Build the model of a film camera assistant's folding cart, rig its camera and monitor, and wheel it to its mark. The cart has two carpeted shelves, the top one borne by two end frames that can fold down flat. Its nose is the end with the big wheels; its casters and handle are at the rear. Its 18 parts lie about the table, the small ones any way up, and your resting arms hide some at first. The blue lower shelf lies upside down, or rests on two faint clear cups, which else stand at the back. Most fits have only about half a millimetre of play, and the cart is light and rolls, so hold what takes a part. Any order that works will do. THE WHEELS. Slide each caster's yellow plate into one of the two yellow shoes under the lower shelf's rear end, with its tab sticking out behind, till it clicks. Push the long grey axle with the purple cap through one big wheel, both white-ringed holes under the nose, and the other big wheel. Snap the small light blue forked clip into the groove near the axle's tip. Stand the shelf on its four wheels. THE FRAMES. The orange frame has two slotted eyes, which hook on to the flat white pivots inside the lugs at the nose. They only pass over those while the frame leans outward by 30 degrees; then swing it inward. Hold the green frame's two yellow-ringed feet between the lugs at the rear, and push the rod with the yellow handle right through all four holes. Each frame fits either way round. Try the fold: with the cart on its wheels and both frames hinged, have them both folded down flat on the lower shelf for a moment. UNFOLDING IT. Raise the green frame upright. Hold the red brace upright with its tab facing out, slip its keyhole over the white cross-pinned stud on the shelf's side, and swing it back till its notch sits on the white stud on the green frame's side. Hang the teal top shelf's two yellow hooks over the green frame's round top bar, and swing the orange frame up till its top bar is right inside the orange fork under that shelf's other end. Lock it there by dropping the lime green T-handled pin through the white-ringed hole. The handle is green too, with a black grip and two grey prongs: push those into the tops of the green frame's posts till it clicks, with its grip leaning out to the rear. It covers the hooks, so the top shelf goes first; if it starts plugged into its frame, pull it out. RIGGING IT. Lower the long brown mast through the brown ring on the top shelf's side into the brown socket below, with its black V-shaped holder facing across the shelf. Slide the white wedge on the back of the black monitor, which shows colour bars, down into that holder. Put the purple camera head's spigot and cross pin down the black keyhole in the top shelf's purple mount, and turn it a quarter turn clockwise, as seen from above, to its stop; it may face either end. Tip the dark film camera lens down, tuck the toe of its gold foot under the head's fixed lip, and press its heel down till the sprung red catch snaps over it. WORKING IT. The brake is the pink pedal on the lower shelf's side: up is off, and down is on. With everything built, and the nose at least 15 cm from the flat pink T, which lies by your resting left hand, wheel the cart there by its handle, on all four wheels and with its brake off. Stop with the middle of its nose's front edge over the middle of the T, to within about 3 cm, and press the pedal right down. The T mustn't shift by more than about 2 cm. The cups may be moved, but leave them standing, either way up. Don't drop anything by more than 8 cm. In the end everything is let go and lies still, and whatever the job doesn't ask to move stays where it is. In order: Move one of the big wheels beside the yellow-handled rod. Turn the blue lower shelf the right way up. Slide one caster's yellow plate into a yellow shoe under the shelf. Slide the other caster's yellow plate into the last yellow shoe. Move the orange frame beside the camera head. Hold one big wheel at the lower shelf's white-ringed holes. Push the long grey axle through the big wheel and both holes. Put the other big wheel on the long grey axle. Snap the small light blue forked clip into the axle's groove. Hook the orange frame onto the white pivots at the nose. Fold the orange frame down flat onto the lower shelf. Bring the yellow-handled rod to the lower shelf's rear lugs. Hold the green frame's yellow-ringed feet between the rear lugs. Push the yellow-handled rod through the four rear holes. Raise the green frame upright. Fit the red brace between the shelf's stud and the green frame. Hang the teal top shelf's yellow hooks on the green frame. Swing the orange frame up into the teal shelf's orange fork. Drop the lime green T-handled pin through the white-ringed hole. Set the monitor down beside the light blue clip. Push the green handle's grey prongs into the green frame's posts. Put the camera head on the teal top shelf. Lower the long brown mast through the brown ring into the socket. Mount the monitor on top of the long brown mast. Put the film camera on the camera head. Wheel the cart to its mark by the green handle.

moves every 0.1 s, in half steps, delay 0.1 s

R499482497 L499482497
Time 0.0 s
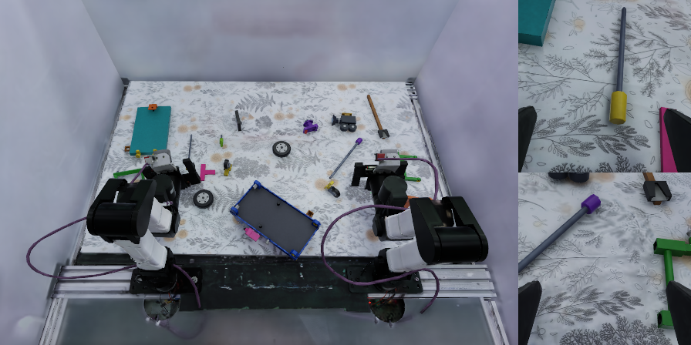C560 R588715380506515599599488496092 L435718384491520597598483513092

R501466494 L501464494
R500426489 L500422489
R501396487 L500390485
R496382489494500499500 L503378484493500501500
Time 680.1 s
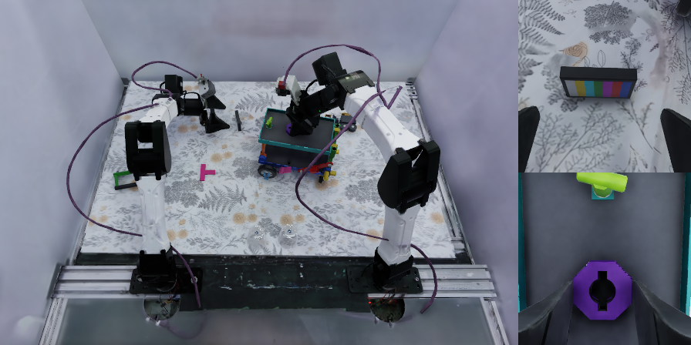C560 R522687392431571516522499598042 L474716431594527521522498402087

R500500504 L520500504503506499500
L518500503
L517502501
L513504495
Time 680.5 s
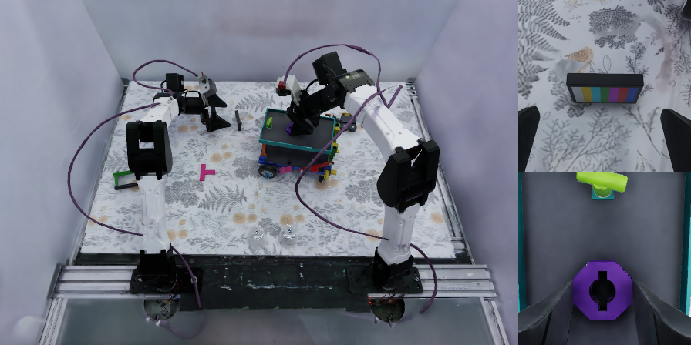C560 R522687392431571515520499598042 L476715432594527520521500402087

L505504493
hold
hold
hold
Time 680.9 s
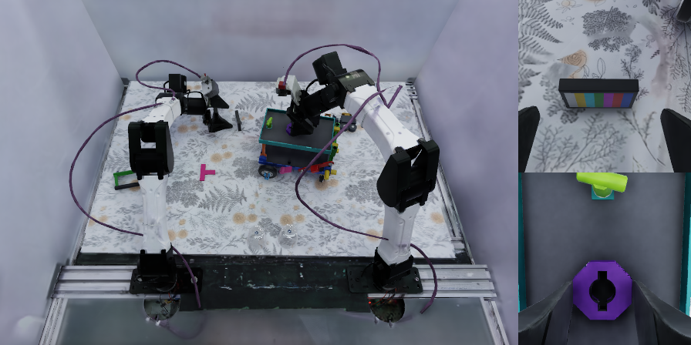C560 R522687392431571515520499598042 L477716431594527518520498402087

L497496501
L497496501
L500496500
hold
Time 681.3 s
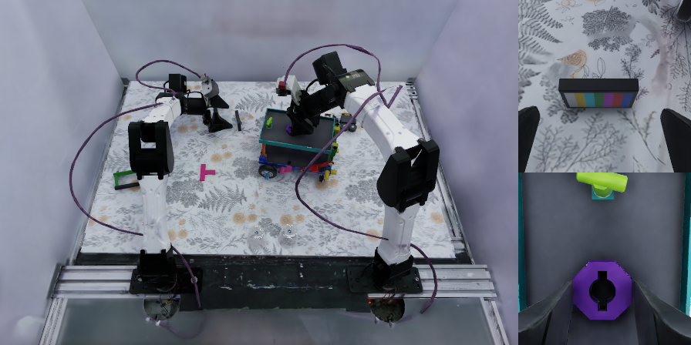C560 R522687392431571515520499598042 L477716431594527518519499402087

hold
L512506503501498498500
L525516507
L524516506
L529520504
L528522506498498499500
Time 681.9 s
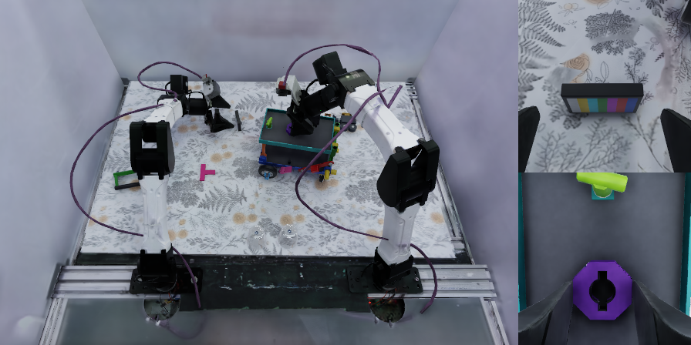C560 R522687392431571515520499598042 L479716432595525519519501402087

L526528505
L522532505496496500500
L516530503496496500500
L514528502497494501500
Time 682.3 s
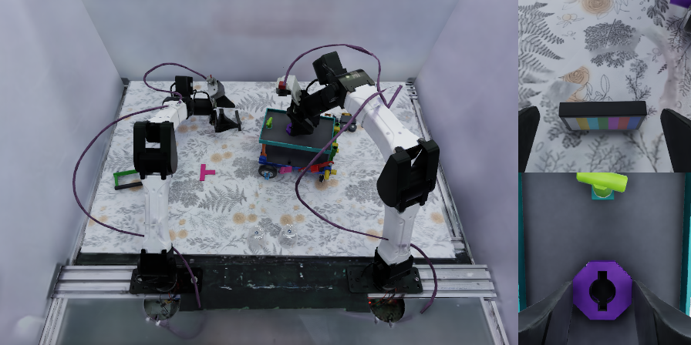C560 R522687392431571515520499598042 L483718433595524518519501402087

L514528504497494503500
L515528505497494503500
L517522507497494503500
L513522506497494503500
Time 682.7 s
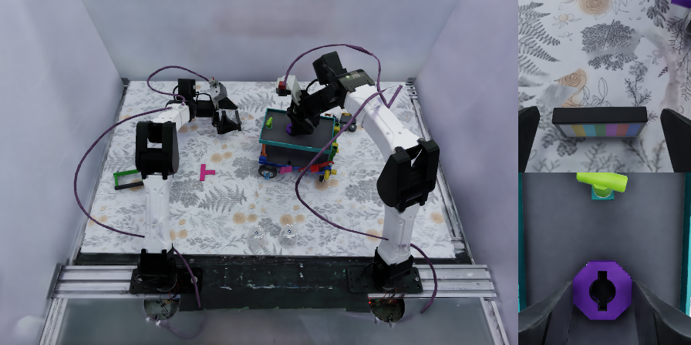C560 R522687392431571515520499598042 L484719433596523518518501402087

L507522505496494505500
L503522503496494505500
L499522502496494505500
L501522503496494505500
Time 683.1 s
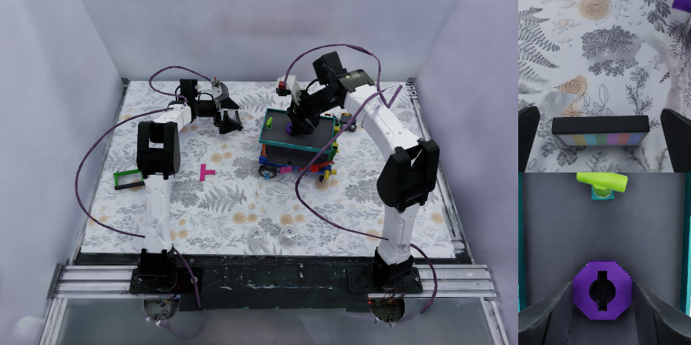C560 R522687392431571515520499598042 L485720433596523518518501402087

L501520503496494505500
L499518502496494505500
L500516500497496503500
L500510500
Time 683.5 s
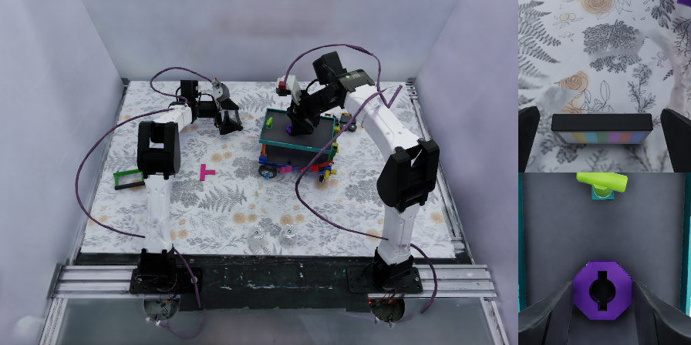C560 R522687392431571515520499598042 L485722433595525520520500402087

hold
hold
hold
hold
